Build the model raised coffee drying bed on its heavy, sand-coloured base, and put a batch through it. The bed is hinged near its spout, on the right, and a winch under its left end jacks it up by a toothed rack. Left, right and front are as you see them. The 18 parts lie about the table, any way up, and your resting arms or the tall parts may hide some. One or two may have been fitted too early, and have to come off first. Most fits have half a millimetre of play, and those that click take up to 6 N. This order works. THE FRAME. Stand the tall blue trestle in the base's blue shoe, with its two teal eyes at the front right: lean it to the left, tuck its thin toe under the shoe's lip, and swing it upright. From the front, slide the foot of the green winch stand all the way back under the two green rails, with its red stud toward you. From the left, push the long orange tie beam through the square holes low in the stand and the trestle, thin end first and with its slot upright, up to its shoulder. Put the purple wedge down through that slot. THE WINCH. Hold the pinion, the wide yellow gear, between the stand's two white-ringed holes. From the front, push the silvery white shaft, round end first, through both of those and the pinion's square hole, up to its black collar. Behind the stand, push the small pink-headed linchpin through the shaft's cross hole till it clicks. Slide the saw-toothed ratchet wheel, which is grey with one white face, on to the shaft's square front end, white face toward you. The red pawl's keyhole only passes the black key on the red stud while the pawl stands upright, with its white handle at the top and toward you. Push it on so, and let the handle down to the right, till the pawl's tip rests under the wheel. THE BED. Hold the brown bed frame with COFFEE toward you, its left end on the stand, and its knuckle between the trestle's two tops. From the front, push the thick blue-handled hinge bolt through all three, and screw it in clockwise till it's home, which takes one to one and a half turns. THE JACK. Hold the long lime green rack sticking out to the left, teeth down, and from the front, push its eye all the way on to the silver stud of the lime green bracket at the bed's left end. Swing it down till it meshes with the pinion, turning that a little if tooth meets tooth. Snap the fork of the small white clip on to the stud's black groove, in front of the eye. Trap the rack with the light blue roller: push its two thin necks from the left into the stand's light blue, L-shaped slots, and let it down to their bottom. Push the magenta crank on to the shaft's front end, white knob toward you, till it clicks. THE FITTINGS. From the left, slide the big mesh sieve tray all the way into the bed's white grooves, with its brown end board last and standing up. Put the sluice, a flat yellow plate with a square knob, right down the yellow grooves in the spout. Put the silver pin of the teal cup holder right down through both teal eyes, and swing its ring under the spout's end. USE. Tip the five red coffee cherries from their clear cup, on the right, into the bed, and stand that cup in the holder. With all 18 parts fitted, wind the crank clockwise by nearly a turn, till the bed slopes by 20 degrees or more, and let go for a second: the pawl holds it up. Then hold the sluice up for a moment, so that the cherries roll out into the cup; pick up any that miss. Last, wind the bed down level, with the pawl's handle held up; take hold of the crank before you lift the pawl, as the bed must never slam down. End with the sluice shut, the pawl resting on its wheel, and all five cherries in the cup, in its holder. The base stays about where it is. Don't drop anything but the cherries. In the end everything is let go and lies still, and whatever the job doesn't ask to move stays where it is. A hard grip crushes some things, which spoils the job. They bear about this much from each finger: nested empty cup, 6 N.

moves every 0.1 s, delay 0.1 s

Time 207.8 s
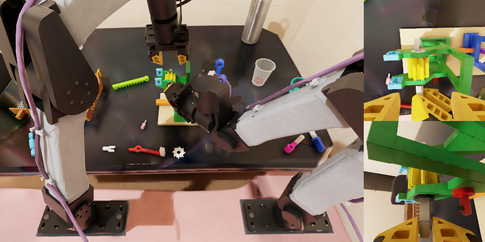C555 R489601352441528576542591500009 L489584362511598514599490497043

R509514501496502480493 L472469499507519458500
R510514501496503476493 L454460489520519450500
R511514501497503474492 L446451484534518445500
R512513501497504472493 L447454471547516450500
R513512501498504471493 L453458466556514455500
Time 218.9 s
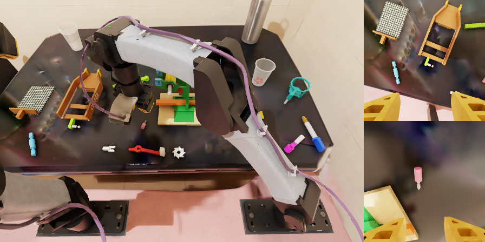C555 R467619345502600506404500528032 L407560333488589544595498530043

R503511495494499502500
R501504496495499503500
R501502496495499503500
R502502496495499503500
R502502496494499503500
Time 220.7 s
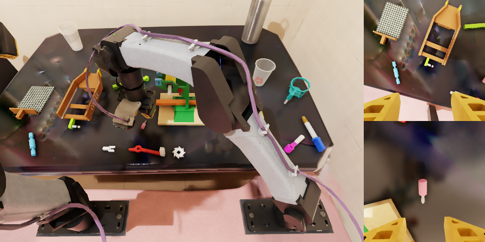C555 R467622344499600500404499527032 L407559333487589545595499530043

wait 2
R497504502501500501500
R494508504502500503500
R494519503
R494528502502500502500
R495528501501500501500
R496525501501500501500
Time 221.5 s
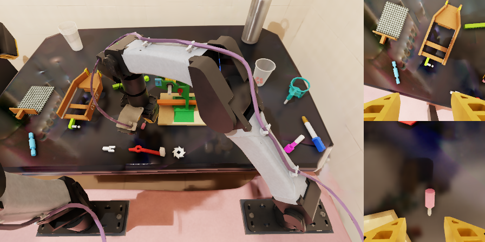C555 R469629343502600499404502527032 L407560333488589544595499530043

R495518503
R495514503
R493508504
R494507504
R495507503
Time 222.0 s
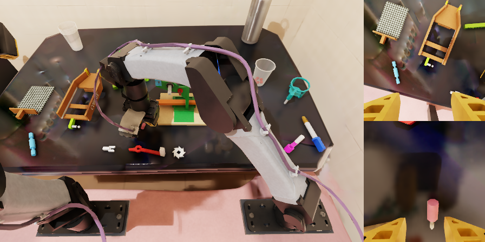C555 R469632343501600499404501527032 L407560333488589544595499530043

R496507503
R497507502
R498507501
R500507500
R501506500
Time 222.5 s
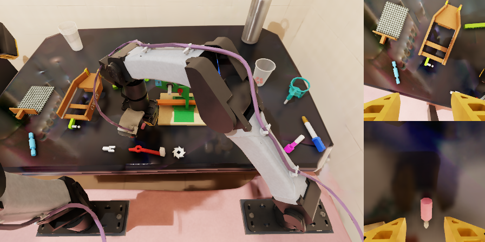C555 R468632344499600501404499527032 L407560333488589544595499530043

R502506499
R501505499
R501505499
R501505499
R501505500
R501504500
R501502500
hold
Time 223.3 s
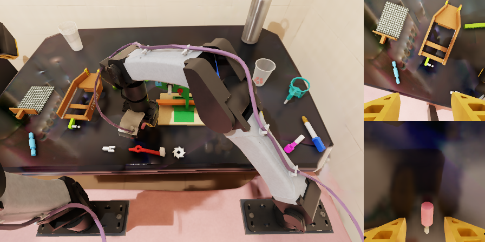C555 R468634343500600500404500527032 L407560333488589544595499530043

hold
hold
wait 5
R500498500500501500468
R500498500500501500468
R500498500500500500488
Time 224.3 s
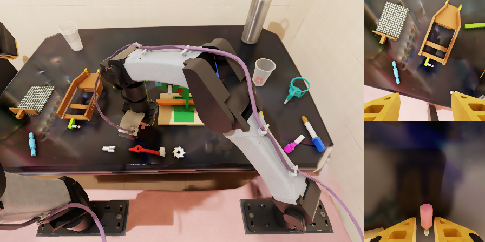C555 R468634343500600500404500528009 L407560333488589544595499530043

R500498500500500500493
R500499500500500500493
R500498500500500500493
R503496498499500498493
R507494495498500497493
R507486495498500497493
R507479495498500497493
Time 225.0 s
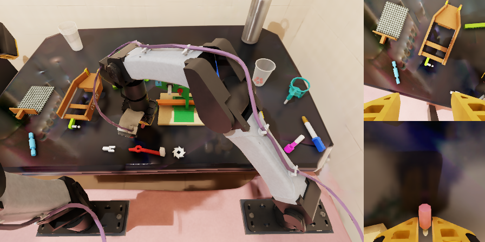C555 R468632343501600499404501528009 L407560333488589544595499530043

R502475499500500499493
R498476501501500501493
R501485500
R503492498
R504495497
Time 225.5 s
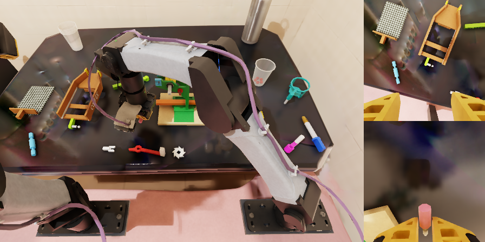C555 R467626344500600500404500528009 L407560333488589544595499530043

R503496498
R502496498
R502496498
R501496499
R501496499
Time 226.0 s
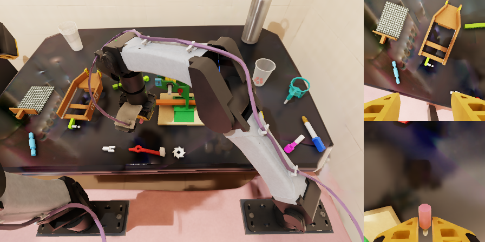C555 R468626343501600499404501528009 L407560333488589544595499530043

R500496499
R500496500
R500496500
R500497500
R500497500
R500497500
R499497500
R500497500
R500497500
R500497500
hold
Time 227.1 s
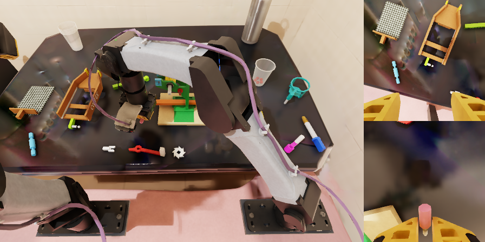C555 R468624343500600500404501528009 L407560333488589544595499530043

hold
R500503500
R500503500
R500503500
R500503500
R500503500
R504500497498500498493
R508498494497500496493
R507486495497501497493
R504476498498502499493
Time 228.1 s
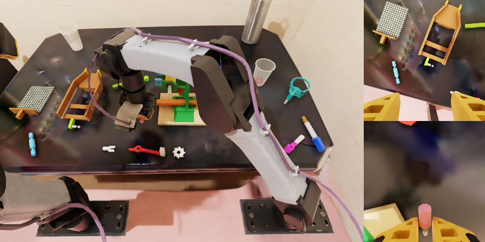C555 R469624342503600498404503528009 L407560333488589544595499530043

R494458505501503505493
R488449509503505510493
R486446510504506513493
R486449509503506515493
R488457508502506515493
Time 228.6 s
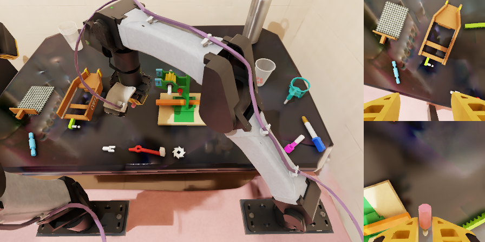C555 R464604346489599507406488531009 L407560333488589544595499530043

R489462508501506515493
R488466508500507516493
R484464508499508519493
R480460511498510523493
R475455514498511527493
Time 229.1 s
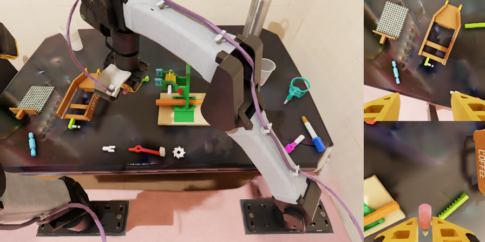C555 R461595348477597508411476539009 L407560333488589544595499530043

R468448520497514535493
R463443523495516540493
R459432528490517549493 L502500495498501499500
R455424532486517556493 L504499490496501498500
R467426531479514558493 L508489495498508499478
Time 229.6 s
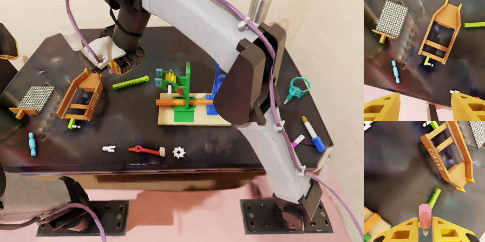C555 R453580355443582507438452561009 L407560332489590543596498529043

R478426529476511558493 L511478501501515500478
R494435521476506552493 L516476512504525501487
R506441514479502547493 L523483517505532499500
R512451505484499538492 L530493520505539497500
R514458500489497531492 L535495523507543497500
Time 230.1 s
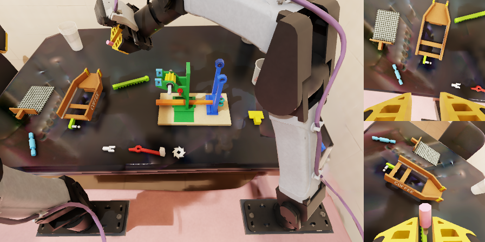C555 R457571363413549499477460588009 L411555334497589545600501506022

R510464498495496524492 L540493527511549497500
R508471498499496518492 L544491528514553497500
R503474499503496514492 L548490530519558496500
R500476500505496511492 L551490530523561496500
R498476501506496509492 L551488528526558495500
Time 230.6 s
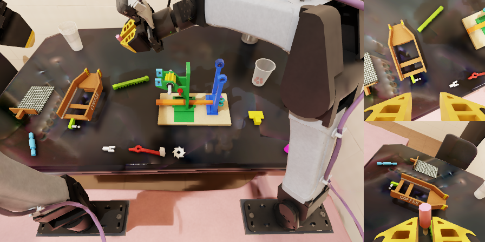C555 R460569362407536495483467593009 L423555343527584547585502447022

R499477501506496509492 L550486526528555494500
R499478502506497508492 L546485524529549493500
R499479503507497508492 L543484523529544492500
R499481503507498507492 L539484521529538492500
R499483502506498506492 L537484521528533492500
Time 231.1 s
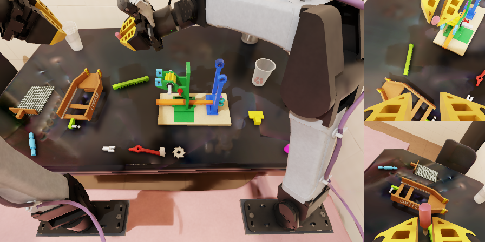C555 R460566362406532494482465592009 L437555351557570542543518412022

R499487501505499504492 L533485521527528492500
R499493501503500502492 L531489523525524491500
R499497502 L530497522518518491500
L531504521512513491500
R500502501 L529506514506509492500
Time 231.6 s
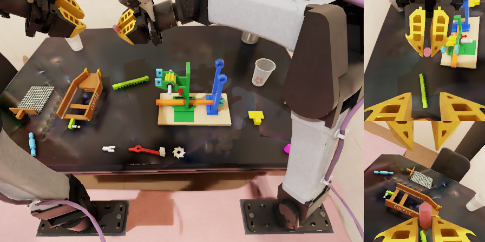C555 R460563362404529494483460590009 L447554357570559541520538410022

R500502501 L526505508503507492500
R500502501 L518498504502504493500
R500502501 L513493502502503493500
R500502501 L509490501503502493500
R500502501 L509490500502502493500
